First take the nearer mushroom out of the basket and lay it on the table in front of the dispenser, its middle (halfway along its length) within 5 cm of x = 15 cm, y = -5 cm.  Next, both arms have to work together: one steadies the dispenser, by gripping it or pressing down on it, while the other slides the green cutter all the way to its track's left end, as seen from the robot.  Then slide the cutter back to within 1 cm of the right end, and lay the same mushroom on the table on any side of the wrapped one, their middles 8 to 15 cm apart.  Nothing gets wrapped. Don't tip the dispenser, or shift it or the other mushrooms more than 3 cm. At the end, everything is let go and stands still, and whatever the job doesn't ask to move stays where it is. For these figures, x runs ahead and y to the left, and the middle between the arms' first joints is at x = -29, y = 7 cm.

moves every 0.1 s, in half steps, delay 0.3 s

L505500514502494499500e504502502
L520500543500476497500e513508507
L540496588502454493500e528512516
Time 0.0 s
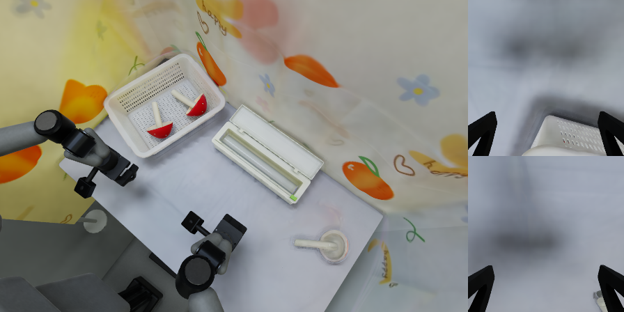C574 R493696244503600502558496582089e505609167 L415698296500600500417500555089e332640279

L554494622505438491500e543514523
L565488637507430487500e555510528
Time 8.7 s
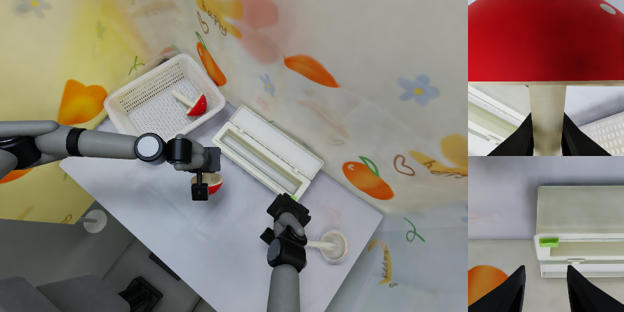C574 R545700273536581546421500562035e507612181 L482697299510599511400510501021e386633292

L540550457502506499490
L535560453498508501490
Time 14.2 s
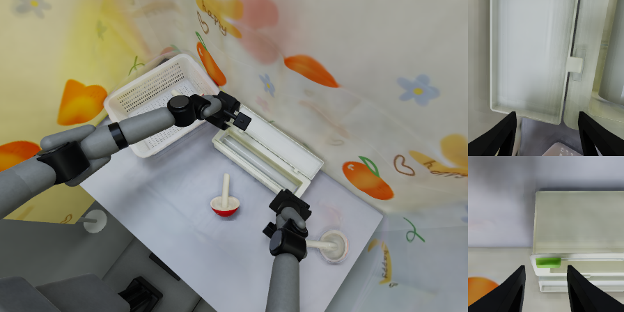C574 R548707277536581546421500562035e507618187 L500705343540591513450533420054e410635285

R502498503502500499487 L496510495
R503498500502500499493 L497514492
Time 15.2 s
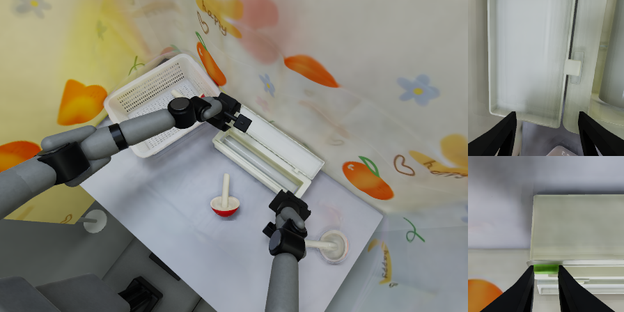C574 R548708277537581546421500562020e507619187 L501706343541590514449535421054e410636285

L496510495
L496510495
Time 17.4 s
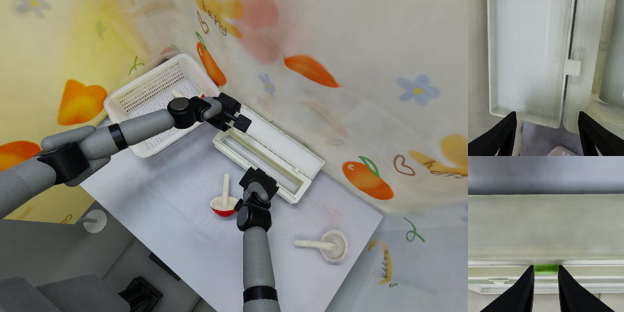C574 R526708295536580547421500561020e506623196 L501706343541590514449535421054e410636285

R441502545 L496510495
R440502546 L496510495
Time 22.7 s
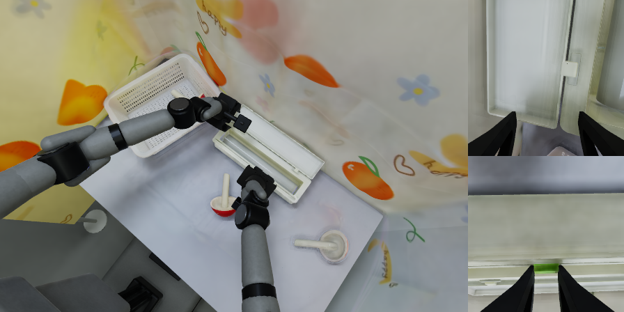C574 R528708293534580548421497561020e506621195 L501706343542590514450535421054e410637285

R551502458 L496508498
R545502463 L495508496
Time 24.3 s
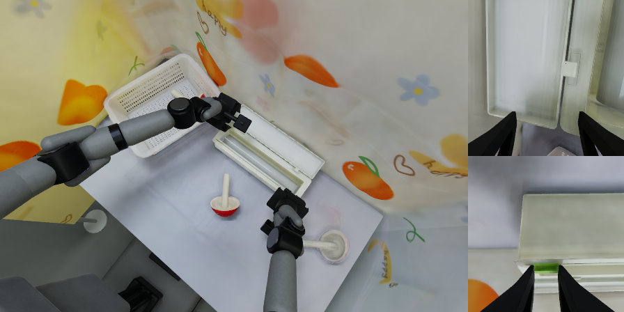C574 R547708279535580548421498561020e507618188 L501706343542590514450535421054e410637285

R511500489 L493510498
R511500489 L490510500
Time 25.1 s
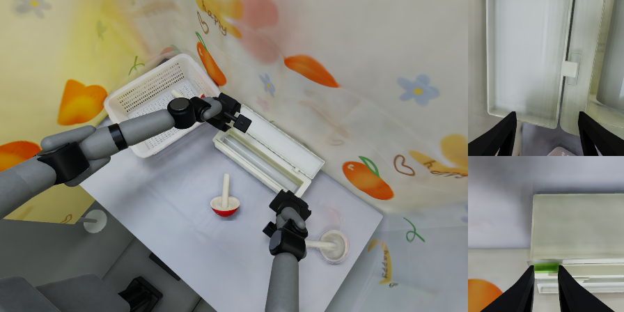C574 R548708277536581547421499562020e507618188 L501706343542590514450535421054e410637285

L490510500
L490510500
L494508499
L496508498
L496508498
R500498500500500500529 L493510500
R500496500500500500529 L491510502
R484484502498494501520 L491494502
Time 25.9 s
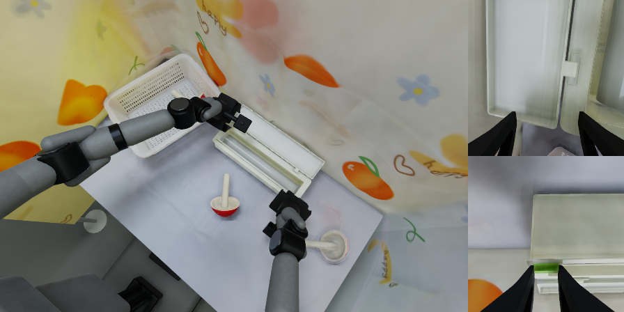C574 R548708277536581547421499562020e507618188 L501706343542590514450535421054e410637285

R462472507495490504500 L491480502
R440468511491482505500 L496458498
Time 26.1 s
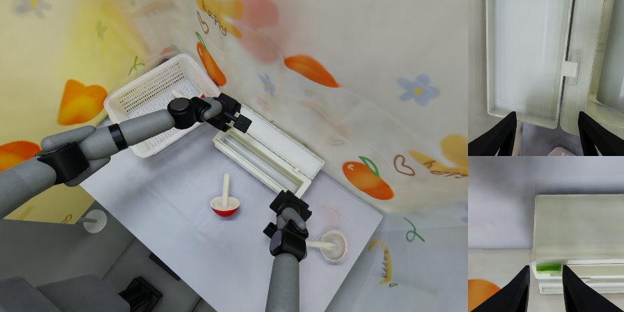C574 R549708277536581546422500562036e507618187 L501706343542590514450535421054e410637285

R429476512488478504500 L500438507
R421488508486476505500 L504418515505500496500
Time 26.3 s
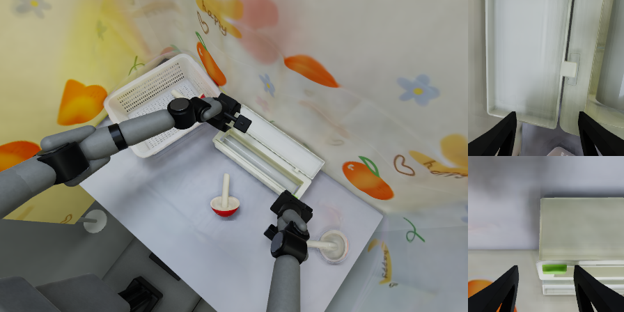C574 R548707275535582545421500561047e507616187 L501706342541590513449534421054e409636285

R419490507486476505500 L509404518508500494500
R419490510486476505500 L511426517508500497500
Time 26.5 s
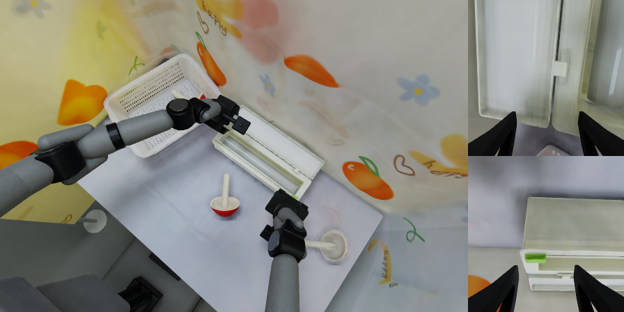C574 R542704276531584545417501555047e506613186 L499706340539591510449531420054e407636286

R419486512486476505500 L507456515506500498500
R416488512486474505500 L507470512505500496500
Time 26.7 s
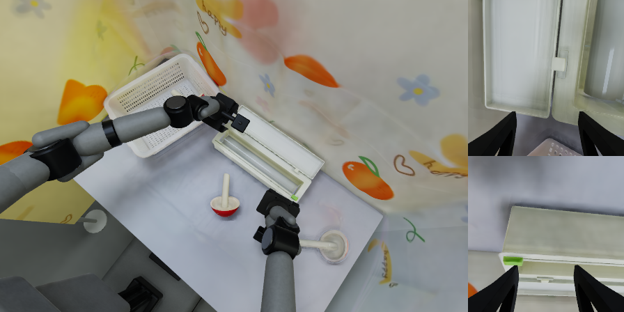C574 R535703275526587542413502549047e506611186 L498701340539591510449531420054e405635287

R411488513486474508500 L507474512
R411490513486474508500 L507474512
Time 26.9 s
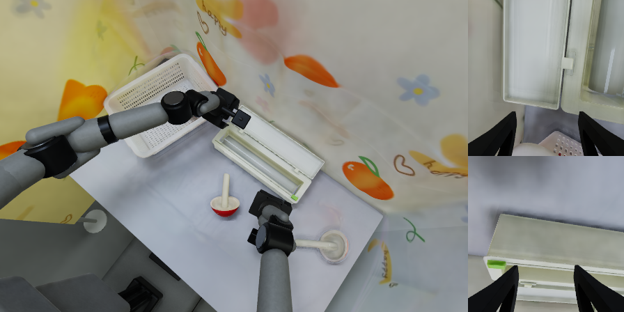C574 R529703274521590539409503542047e506610186 L499696340540591511449532420054e405633288

R411488513488474507500 L509472511505500496500
R437492513494482505500 L506480508
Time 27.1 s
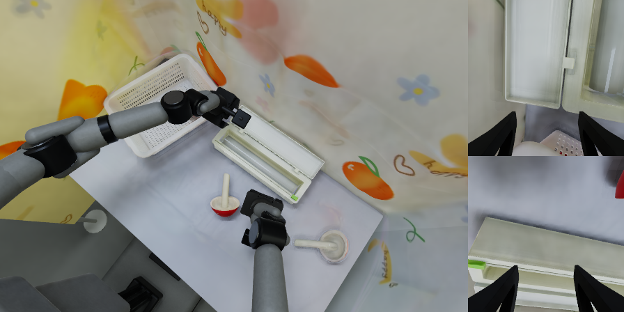C574 R522702274517592535406504535047e505608188 L499696341540591511449532420054e405632288

R445494510494486505500 L503484508
R446494506492486506500 L504490505
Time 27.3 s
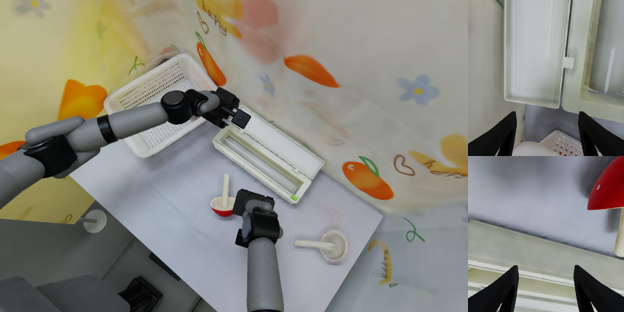C574 R515701274513594531404504527047e505607189 L499696341540591511449532420054e405632288

R442494510492484506500 L502494503
R453494511495486504500 L503496500
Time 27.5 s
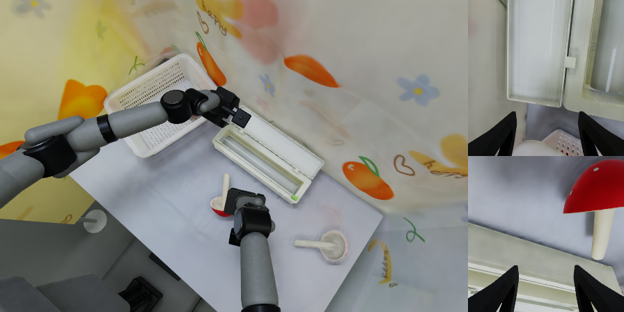C574 R510700275510595529402503522047e504607191 L499695341540591512449533421054e405632288

R459496509496488505500
R462498507496490505500
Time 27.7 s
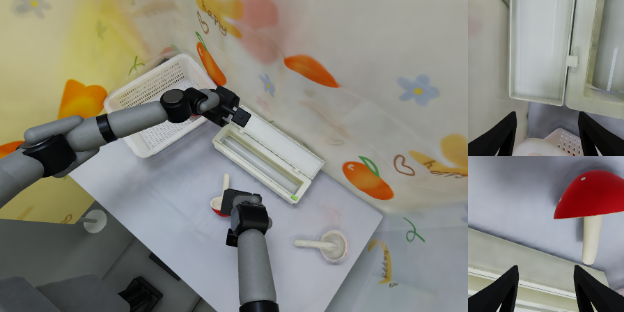C574 R505700274507596526402503517047e504606192 L499694341540591512449533421054e404632288

R461498508498490504500
R466496508498492504500
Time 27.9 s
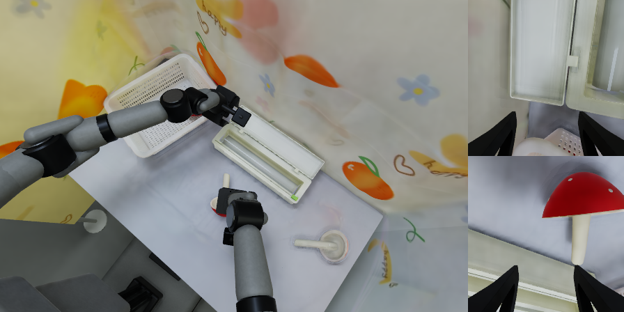C574 R503699274506597525401502515047e504606193 L499694341540591512449533421054e404632288

R468496507498492504500
R473496508500494503500
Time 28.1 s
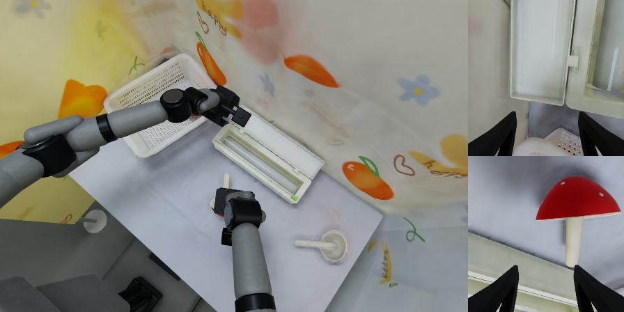C574 R501699274505597524401502512047e504606194 L499694341540591512449533421054e405632288

R473496508500494503500
R472498506498494504500
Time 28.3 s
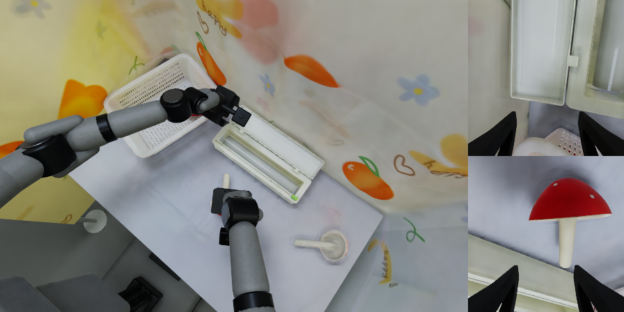C574 R500699274504597523401501511047e503606195 L499694341540591512449533421054e405632288

R471498508497494502500
R475498507500494503500
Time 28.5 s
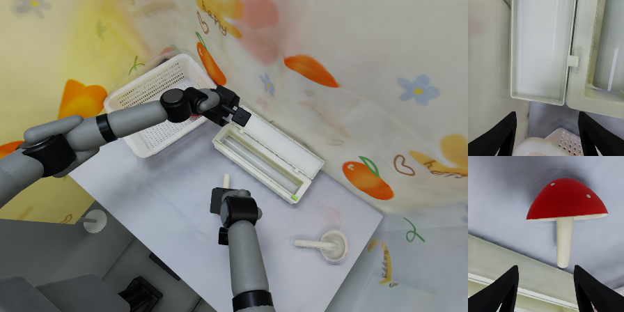C574 R499699274503597523401501510047e503606195 L499694342540591512449533421054e405632288

R480498507
R486500505
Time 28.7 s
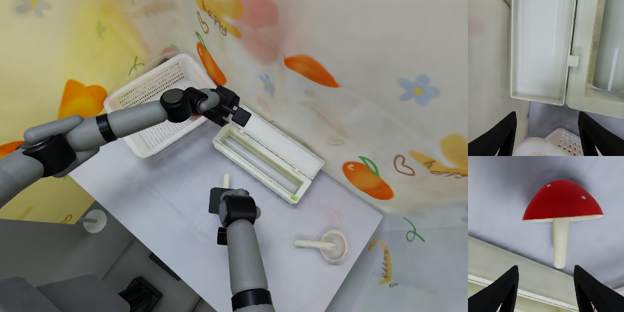C574 R497699274502598521400500508047e503606196 L499694342540591512449533421054e405632288

R488500507
R488500507
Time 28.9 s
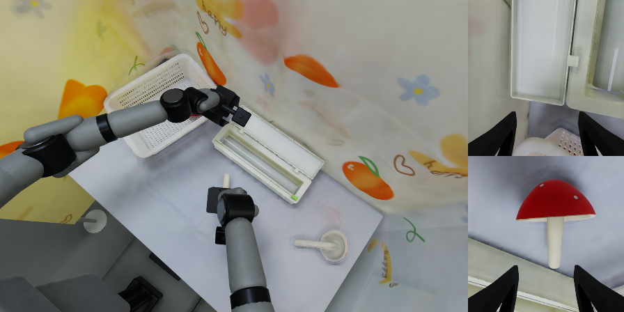C574 R496699275502598521400500508047e503606196 L499694342540591512449533421054e405632288

R489500506
R491500505
R494500502
hold
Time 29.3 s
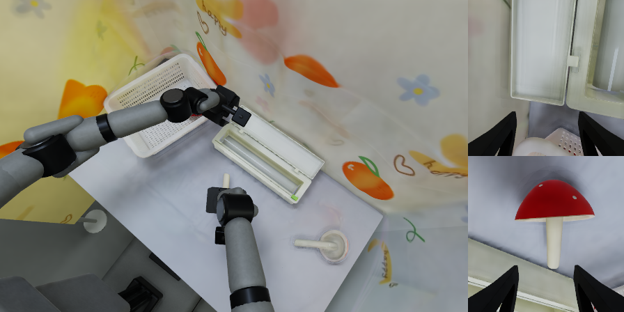C574 R496699275501598521400500507047e503606196 L499694341540591512449533421054e405632288

hold
hold
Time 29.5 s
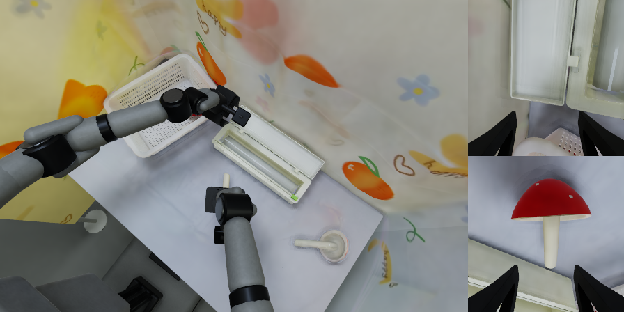C574 R495699275501598521400499507047e503606196 L499694341540591512449533421054e405632288

hold
R500516513
R500532526
R495546536
R491556537
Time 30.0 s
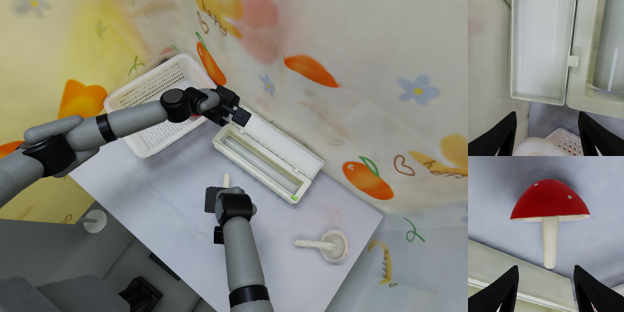C574 R495699275501598521400500506047e503606197 L499694341540591512449533421054e405632288

R491558537
R493560533
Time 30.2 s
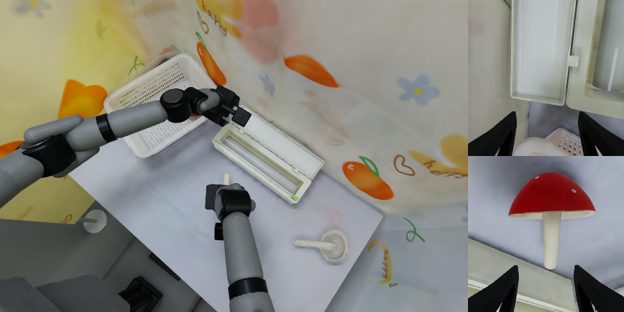C574 R495702278502598521400501506047e503609200 L499694341540591512449533421054e405632288

R495558519
R496554511
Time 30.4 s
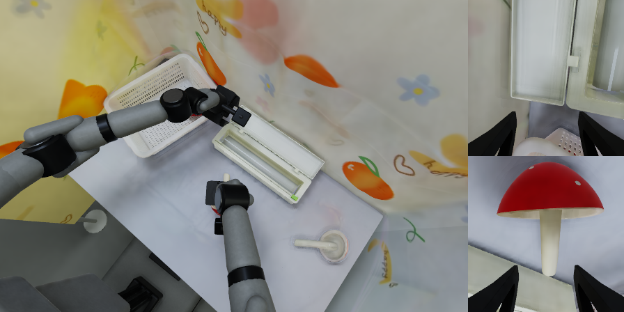C574 R494709283502598521400500506047e502614205 L499694341540591512449533421054e405632288

R498544504
R501536502
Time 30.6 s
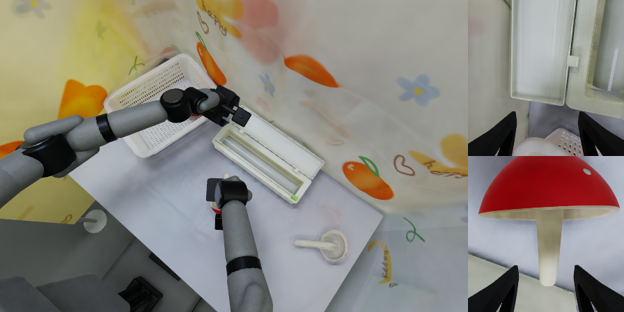C574 R494713284502598521400500506047e501617207 L499694341540591512449533421054e405632288

R500520500500502500460
R500508500500502500460
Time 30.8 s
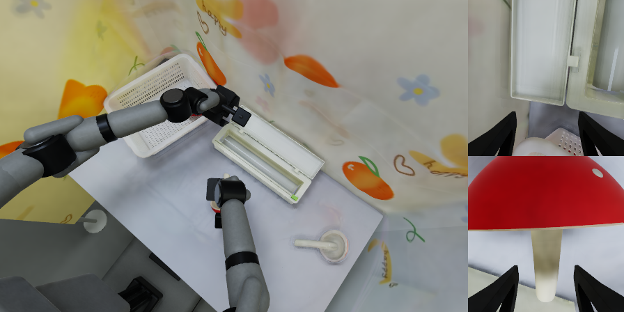C574 R494718285501598521400500505047e501620209 L499694341540591512449533421054e405632288

R501502502500502500466
R502500503500502500480
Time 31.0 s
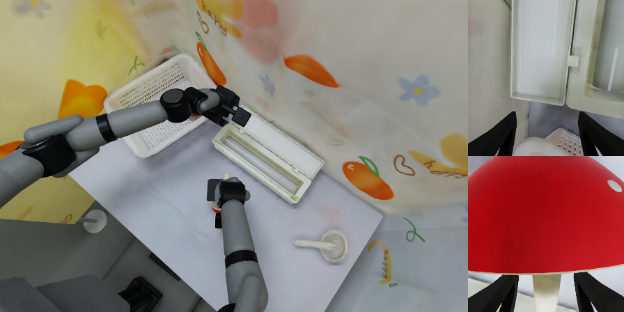C574 R494721285501598521400500506034e500622210 L499694341540591512449533421054e405632288

R504502502500502500480
R504502499500502500480
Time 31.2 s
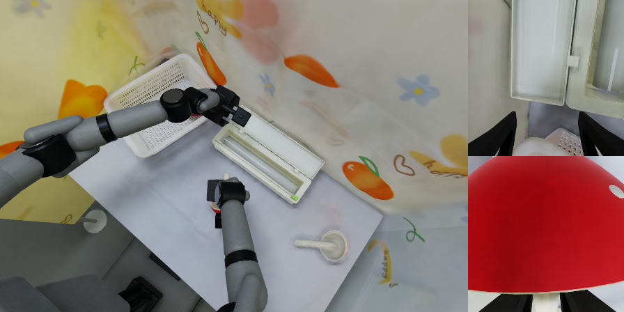C574 R494721285501598521400500506021e500623210 L499694341540591512449533421054e405632288

R504484499
R503464500
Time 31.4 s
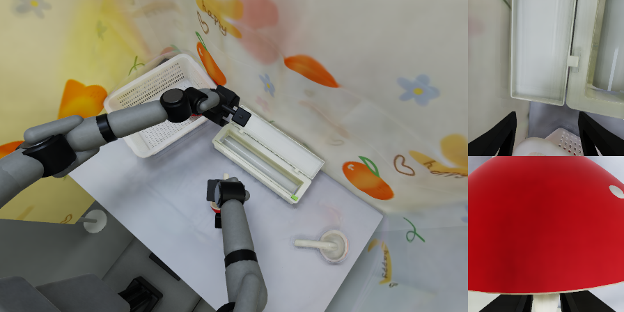C574 R494721285501598521400500506021e500623210 L499694341540591512449533421054e405632288

R503442500
R511428501
